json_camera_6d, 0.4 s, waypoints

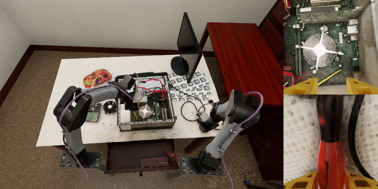R 418 228 1014, 0 53 85, 92 -34 21, 24. L -22 70 919, 52 45 73, 0 85 -52, 26. Camera 1003, 0 -52 -85
{"right": {"position": [0.418, 0.228, 1.014], "rotation": [-0.400, -0.779, 0.483, 0.917, -0.338, 0.214], "gripper": 0.024}, "left": {"position": [-0.022, 0.070, 0.919], "rotation": [0.854, -0.270, -0.445, -0.002, 0.853, -0.522], "gripper": 0.026}}

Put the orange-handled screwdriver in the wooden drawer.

{"right": {"position": [0.418, 0.228, 1.014], "rotation": [-0.400, -0.779, 0.483, 0.917, -0.338, 0.214], "gripper": 0.018}, "left": {"position": [-0.038, 0.075, 0.908], "rotation": [0.857, -0.272, -0.437, -0.006, 0.843, -0.537], "gripper": 0.028}}
